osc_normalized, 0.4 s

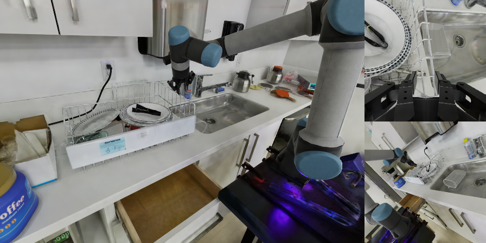R 508 255 252, 33 -39 -86, -20 -92 34, 30. Camera -134 773 538, 67 -56 -49, -61 -79 8

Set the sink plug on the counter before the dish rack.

[-0.024, -0.150, 0.018, 0.063, -0.027, -0.083, 0.29]
